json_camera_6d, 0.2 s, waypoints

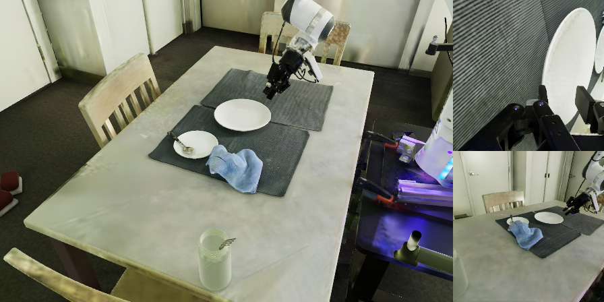R 149 -204 1265, -57 82 -3, -45 -35 -82, 35. Camera 703, 0 -78 -63
{"arm": {"position": [0.149, -0.204, 1.265], "rotation": [0.681, 0.458, -0.572, -0.454, -0.349, -0.820], "gripper": 0.035}}

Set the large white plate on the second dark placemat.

{"arm": {"position": [0.131, -0.169, 1.281], "rotation": [0.676, 0.462, -0.574, -0.465, -0.337, -0.819], "gripper": 0.036}}
